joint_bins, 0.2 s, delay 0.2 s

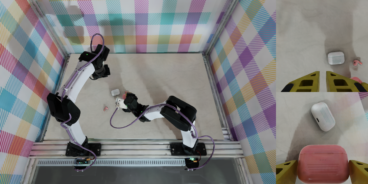R joints 58 112 51 26 21 -38, 309 66 47, 72 45 -53, 68 -29 68, 60. L joints -21 104 106 -72 -12 -30, 393 197 208, 36 9 -93, 22 -98 -1, 7. Camera -150 -24 942, 50 1 -87, 0 -100 -1

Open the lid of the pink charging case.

132 169 183 178 142 149 53 126 125 126 127 128 127 19
